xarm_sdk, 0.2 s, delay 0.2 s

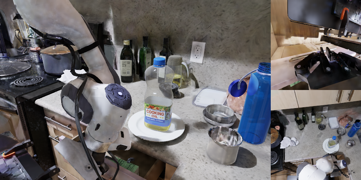R 273 -209 117, -7 42 -91, -11 90 42, 16. Camera 14 -646 624, 69 59 -42, 65 -76 0
arm.set_servo_cartesian([272.8, -208.5, 116.9, 154.9, -0.9, -172.5])
arm.set_gripper_position(152)

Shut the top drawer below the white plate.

arm.set_servo_cartesian([294.2, -211.1, 67.6, 155.1, 9.9, -171.9])
arm.set_gripper_position(148)
